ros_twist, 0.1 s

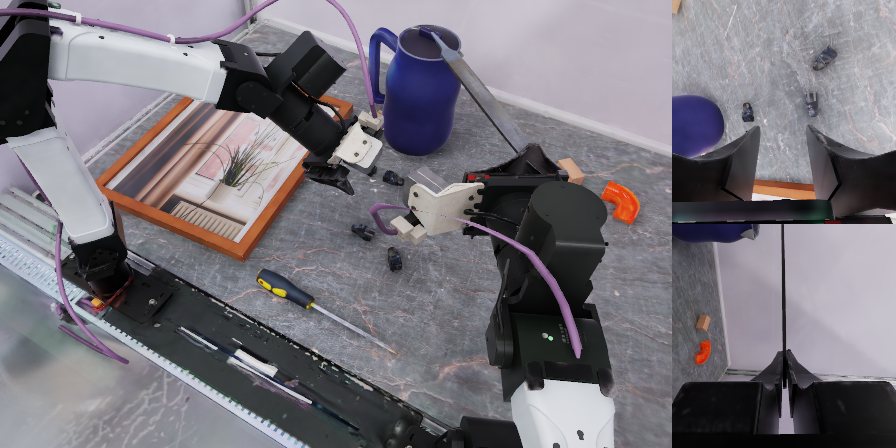R 269 -205 309, 87 49 -7, 6 3 100, 4. L 295 19 133, 23 -69 -69, -92 8 -38, 48. Camera -205 -227 716, 54 31 -78, 50 -87 0

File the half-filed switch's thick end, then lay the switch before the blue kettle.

right_twist: {linear: {x: 0.000, y: 0.000, z: 0.000}, angular: {x: 0.00, y: 0.00, z: 0.00}}
right_gripper: {position: 0.000}
left_twist: {linear: {x: 0.020, y: -0.037, z: -0.086}, angular: {x: 0.45, y: 0.48, z: 0.18}}
left_gripper: {position: 0.048}
